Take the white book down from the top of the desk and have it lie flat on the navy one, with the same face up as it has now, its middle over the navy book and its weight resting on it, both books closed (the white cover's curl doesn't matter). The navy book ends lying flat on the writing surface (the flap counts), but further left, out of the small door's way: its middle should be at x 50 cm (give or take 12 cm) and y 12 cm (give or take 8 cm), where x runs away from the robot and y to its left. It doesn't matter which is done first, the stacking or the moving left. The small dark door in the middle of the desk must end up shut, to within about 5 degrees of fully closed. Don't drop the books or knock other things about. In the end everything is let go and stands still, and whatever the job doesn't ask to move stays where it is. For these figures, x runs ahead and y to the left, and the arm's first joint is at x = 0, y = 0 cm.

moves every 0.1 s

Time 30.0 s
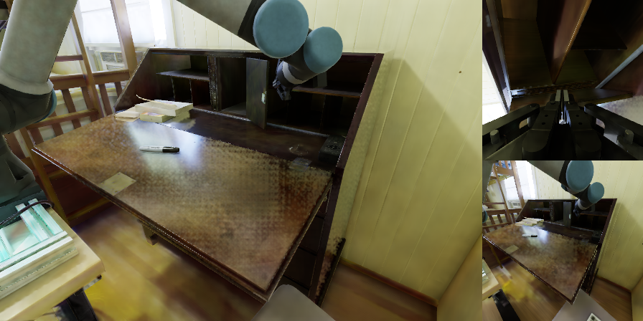C528 R530538443485537592506593463002

R497501517
R497501518
R498501518
R498501518
R498501517
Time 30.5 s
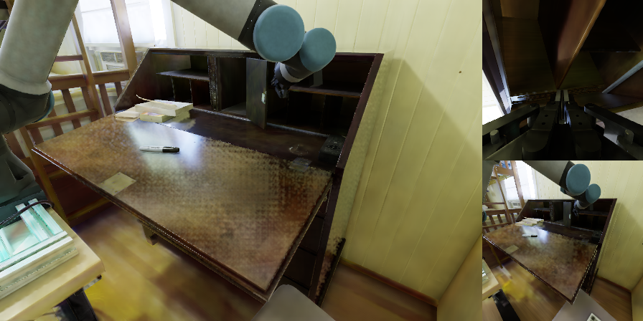C528 R530538450485537592506593463002

R493501508
R487501500
R484500494
R484498494
R488498495
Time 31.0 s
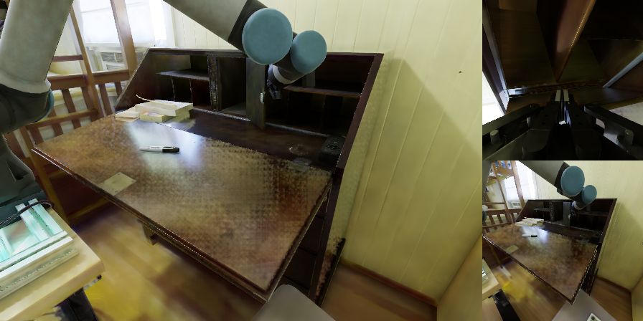C528 R525539450485537592506593463002

R487497496
R487497496
R484496496
R484497496
R483497496
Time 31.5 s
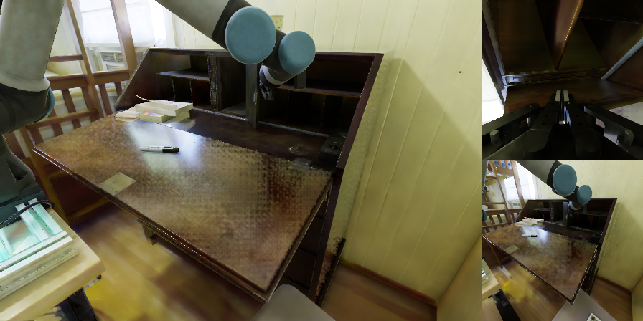C528 R518539449485537592505593463002

R483497495
R483496495
R484496495
R489497497
R489497499
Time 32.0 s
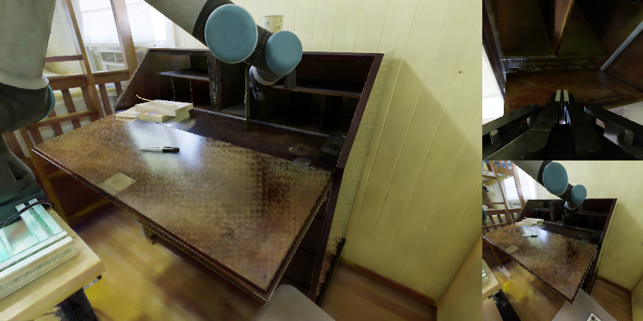C528 R512539447485537592505593464002

R487497501
R483497501
R483497501
R483497502
R483496502
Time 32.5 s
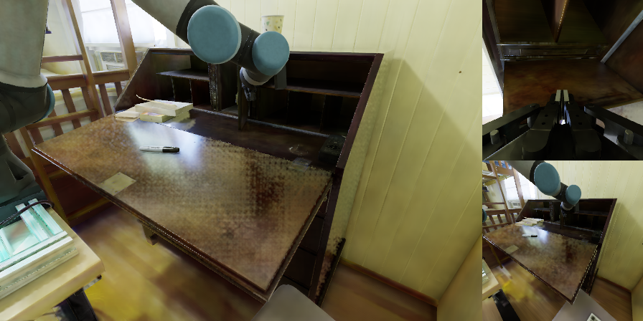C528 R505539448485537592506593463002

R482496502
R483496502
R485497506
R486497509500502499499
R486497511
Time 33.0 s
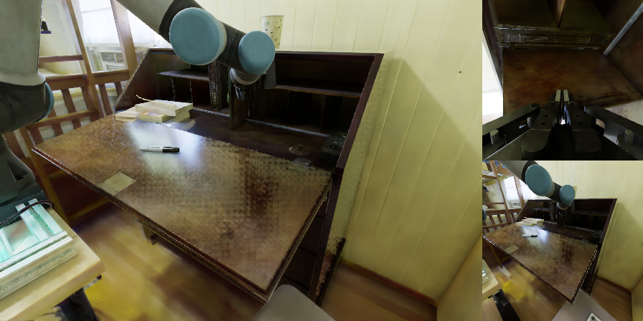C528 R499539450486537592505593463002

R485497511500503500499
R486497511
R485497512500503500499
R486497511
R487497511500503499499
